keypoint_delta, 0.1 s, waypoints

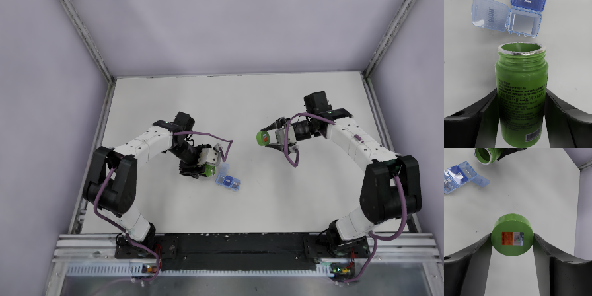R 107 777 476, -93 38 -3, -27 -60 75, 48. L -120 901 426, 52 85 -12, -21 -1 -98, 49. Camera 955, -4 87 49, 100 4 0

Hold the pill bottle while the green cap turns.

R500500500487472532511524466 L518495491484515551464514464
